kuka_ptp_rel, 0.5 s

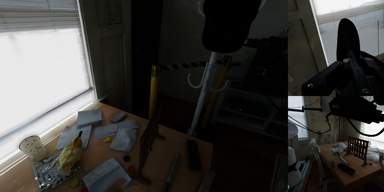R joints -14 -36 -31 -148 87 111 -108, 444 -158 537, 84 53 9, -54 82 19, 8. Camera 288 590 642, 59 -61 -53, -71 -70 3

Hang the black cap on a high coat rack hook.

PTP_REL {A1 1.70, A2 8.83, A3 -5.07, A4 7.02, A5 -0.21, A6 -5.94, A7 -0.81}
GRIP(0.0)
